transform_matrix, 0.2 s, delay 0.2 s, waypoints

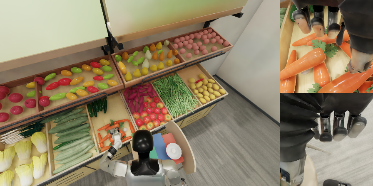R -48 -278 147, 27 54 -80, -2 83 56, 72, tips -17 -65 142, -16 -158 135, 5 -90 99, 16 -92 90, 31 -99 81. L 291 247 351, -19 4 -98, 88 46 -15, 48, tips -19 77 139, -18 139 134, -3 95 93, 11 100 86, 25 101 78. Camera -73 7 1411, 63 1 -78, -3 -100 -3
right matrix: -0.963 -0.018 0.268 -0.048 0.135 0.830 0.541 -0.278 -0.232 0.558 -0.797 0.147; gripper: 0.072; thumb: -0.017 -0.065 0.142; index: -0.016 -0.158 0.135; middle: 0.005 -0.090 0.099; ring: 0.016 -0.092 0.090; little: 0.031 -0.099 0.081
left matrix: -0.443 0.877 -0.188 0.291 0.888 0.458 0.043 0.247 0.124 -0.148 -0.981 0.351; gripper: 0.048; thumb: -0.019 0.077 0.139; index: -0.018 0.139 0.134; middle: -0.003 0.095 0.093; ring: 0.011 0.100 0.086; little: 0.025 0.101 0.078

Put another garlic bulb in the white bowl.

right matrix: -0.963 -0.019 0.268 -0.048 0.135 0.830 0.541 -0.278 -0.233 0.557 -0.797 0.147
left matrix: -0.161 0.982 0.098 0.357 0.987 0.158 0.031 0.195 0.015 0.101 -0.995 0.326; gripper: 0.055; thumb: -0.019 0.076 0.139; index: -0.019 0.139 0.134
